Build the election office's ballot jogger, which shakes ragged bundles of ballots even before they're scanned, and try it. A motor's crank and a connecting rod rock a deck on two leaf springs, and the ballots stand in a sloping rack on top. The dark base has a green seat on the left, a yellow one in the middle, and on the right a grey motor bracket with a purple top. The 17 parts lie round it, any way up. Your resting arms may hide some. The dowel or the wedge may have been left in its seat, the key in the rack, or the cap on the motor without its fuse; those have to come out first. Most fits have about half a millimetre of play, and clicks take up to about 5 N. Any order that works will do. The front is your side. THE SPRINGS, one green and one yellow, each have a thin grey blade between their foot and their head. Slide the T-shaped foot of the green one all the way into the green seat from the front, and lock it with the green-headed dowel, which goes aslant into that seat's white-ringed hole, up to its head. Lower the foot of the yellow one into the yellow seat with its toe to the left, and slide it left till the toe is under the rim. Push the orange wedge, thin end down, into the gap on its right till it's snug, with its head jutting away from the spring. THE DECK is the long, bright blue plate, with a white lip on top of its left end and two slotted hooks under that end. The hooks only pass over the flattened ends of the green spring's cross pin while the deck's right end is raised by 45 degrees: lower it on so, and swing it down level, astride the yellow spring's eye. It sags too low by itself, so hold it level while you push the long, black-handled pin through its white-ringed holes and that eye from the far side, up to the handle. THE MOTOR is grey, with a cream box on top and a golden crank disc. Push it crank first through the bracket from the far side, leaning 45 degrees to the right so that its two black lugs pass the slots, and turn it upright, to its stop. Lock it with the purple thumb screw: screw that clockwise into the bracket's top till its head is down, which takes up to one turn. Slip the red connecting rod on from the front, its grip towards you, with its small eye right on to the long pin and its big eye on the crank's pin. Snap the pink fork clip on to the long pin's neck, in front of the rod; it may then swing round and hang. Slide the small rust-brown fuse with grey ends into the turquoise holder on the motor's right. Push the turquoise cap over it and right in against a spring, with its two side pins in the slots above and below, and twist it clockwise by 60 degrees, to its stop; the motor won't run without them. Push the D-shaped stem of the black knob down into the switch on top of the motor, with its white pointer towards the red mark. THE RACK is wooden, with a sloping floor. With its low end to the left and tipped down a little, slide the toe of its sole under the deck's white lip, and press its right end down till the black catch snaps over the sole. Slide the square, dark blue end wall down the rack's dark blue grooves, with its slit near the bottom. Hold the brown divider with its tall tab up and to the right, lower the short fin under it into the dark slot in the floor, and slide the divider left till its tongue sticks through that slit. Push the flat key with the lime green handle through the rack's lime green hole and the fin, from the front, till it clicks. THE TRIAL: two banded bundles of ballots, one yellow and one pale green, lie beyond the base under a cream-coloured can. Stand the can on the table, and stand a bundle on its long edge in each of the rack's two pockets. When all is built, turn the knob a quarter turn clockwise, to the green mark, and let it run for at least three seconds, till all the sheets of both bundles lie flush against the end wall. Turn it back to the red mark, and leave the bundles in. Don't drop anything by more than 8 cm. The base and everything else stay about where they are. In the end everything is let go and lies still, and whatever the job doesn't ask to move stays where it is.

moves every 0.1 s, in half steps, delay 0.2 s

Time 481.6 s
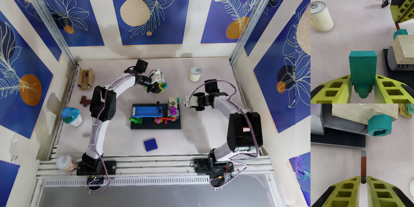C560 R544720376453580537498456590007 L509711399583556498499499400025

R488470530513500506494
R491470529511502505494
R491470529511502505494
R491470529511500505494
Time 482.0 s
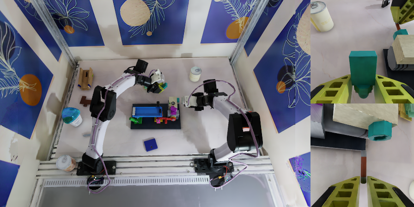C560 R543720376452580537497456590007 L509711399583556498499499400025

R491470529511500505494
R492474525511500505494
R494482517509500504494
R495490506
R495494502
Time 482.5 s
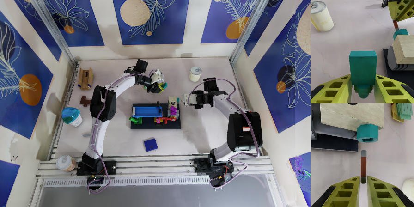C560 R542717379452578541498453588006 L509711399583556498499499400025

R496496500
hold
hold
hold
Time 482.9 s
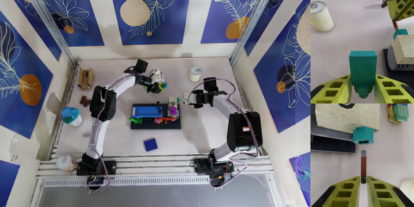C560 R542716380451577542499452587006 L509711399583556498499499400025

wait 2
R500498500500504500494
R496498498
R495496496
R496498494
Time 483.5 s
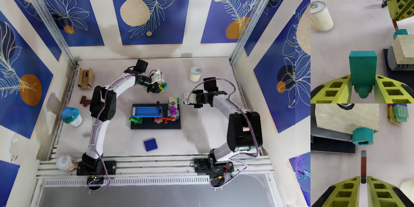C560 R541716380450576542499452588006 L509711399583556498499499400025

R501498494
R503498495
R504498495
R507500494
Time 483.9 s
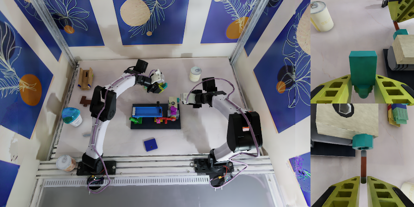C560 R540716380450576541500452588006 L509711399583556498499499400025

R507500494
R509500495
R507502494
R507506494
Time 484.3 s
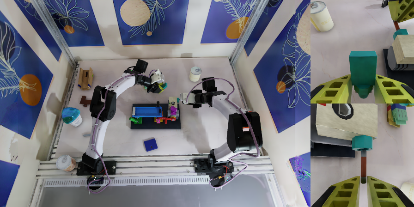C560 R540715380450576542500452588006 L509711399583556498499499400025

R507510494
R504508495
R503504499
hold
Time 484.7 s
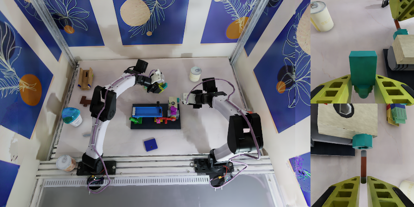C560 R540715379451576543500451587006 L509711399583556498499499400025

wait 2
R500500500
R498500499
R497500501
R496500500
R494500499
R493500501
R493500501
R493500501
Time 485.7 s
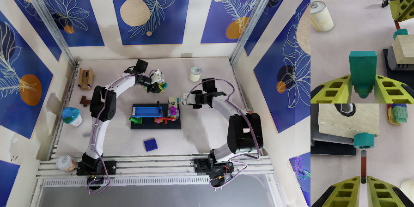C560 R540716379451576542500452587006 L509711399583556498499499400025

R493498501
R493498501
R492500503
R492498503
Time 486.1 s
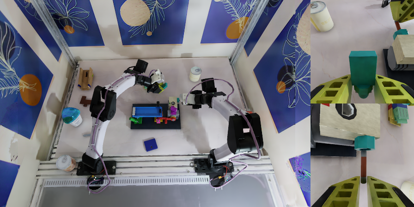C560 R539716379451577542500452588006 L509711399583556498499499400025

R489498504
R489498504
R489498504
R491498505
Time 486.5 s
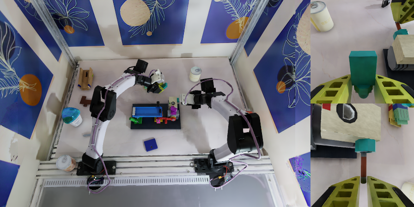C560 R538716379451577542500452588006 L509711399583556498499499400025

R491498505
R491498505
R491498505
R493500506
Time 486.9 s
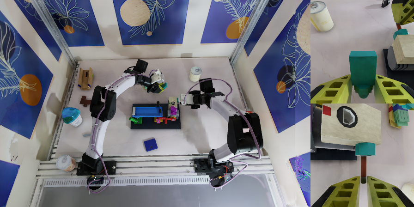C560 R537716379451577542500452588006 L509711399583556498499499400025

R496500505
R496500505
R496500505
R496500503
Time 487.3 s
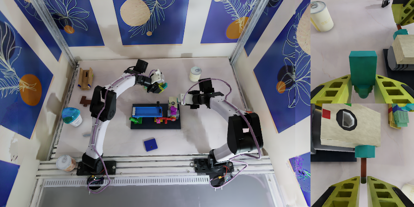C560 R537716379451577542500452588006 L509711399583556498499499400025

R498500504
hold
hold
hold
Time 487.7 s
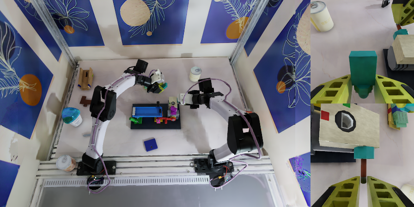C560 R536715379451576542500451587006 L509711399583556498499499400025

R499502502
hold
R496502500
R496502500
R493502501
R493502501
R493502501
R495502502
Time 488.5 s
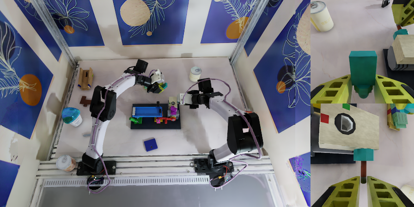C560 R536715379451576543500451587006 L509711399583556498499499400025

R495502502
R495502502
R495502502
R493502501
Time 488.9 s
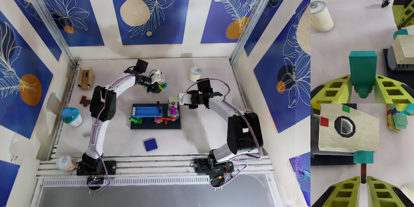C560 R535715379452576543500451587006 L509711399583556498499499400025

R493502501
R491502500
R491502500
R488502501
